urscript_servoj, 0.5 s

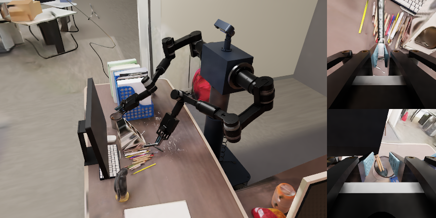R joints -14 99 -38 27 76 72, 701 -210 161, 68 -41 -61, -33 -91 25, 36. L joints 17 76 -84 138 -80 82, 500 118 80, 52 8 -85, 35 -93 13, 13. Camera 868 1242 1154, -28 -78 -56, -94 34 0
servoj([-0.2360, 1.7320, -0.6640, 0.4636, 1.3241, 1.2640]) # right
rq_move(146) # right
servoj([0.2915, 1.3342, -1.4592, 2.4062, -1.3945, 1.4287]) # left
rq_move(217) # left

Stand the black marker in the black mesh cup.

servoj([-0.0932, 1.7393, -0.6082, 0.7565, 1.4163, 1.1883]) # right
rq_move(140) # right
rq_move(230) # left
